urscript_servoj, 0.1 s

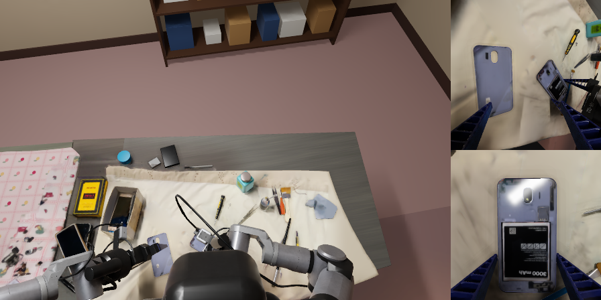R joints -39 -33 61 -112 -35 77 -72, 282 -21 14, 19 30 -94, 84 -55 -1, 82. L joints -34 94 -70 -134 37 19 -9, 273 191 114, 38 -47 -80, 21 -79 57, 95. Camera 43 -43 1219, 48 -3 -87, -7 -100 -1
servoj([-0.6861, -0.5844, 1.0605, -1.9552, -0.6069, 1.3385, -1.2494]) # right
rq_move(54) # right
servoj([-0.5880, 1.6480, -1.2285, -2.3470, 0.6438, 0.3242, -0.1498]) # left
rq_move(21) # left

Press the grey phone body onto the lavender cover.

servoj([-0.6860, -0.5842, 1.0619, -1.9511, -0.6041, 1.3370, -1.2506]) # right
rq_move(30) # right
rq_move(19) # left
